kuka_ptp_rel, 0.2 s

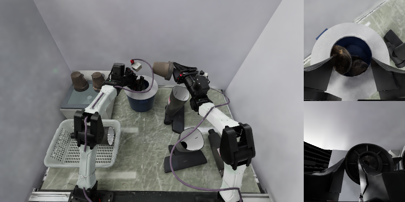R joints 17 119 94 37 -8 101, 580 -63 374, 88 42 22, 12 24 -96, 31. L joints -9 130 121 -20 28 12, 604 137 206, 68 -59 -43, -63 -77 5, 87. Camera -60 33 867, 63 2 -78, 6 -100 2

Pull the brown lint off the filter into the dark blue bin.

R: GRIP(0.0)
L: PTP_REL {A1 0.02, A2 0.01, A3 0.00, A4 0.16, A5 0.03, A6 -0.02}
L: GRIP(86.6)
